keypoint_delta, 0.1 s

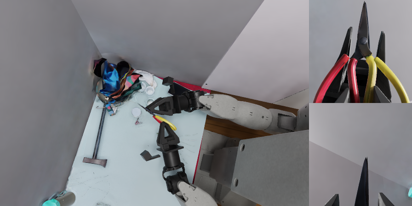R -13 618 150, -89 -38 -27, -43 89 17, 38. L 34 645 99, -22 -20 95, 30 -95 -13, 23. Camera 966, 0 96 27, 100 0 0

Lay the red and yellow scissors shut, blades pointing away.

R504501504502495499498504501 L500500500493522503507478497
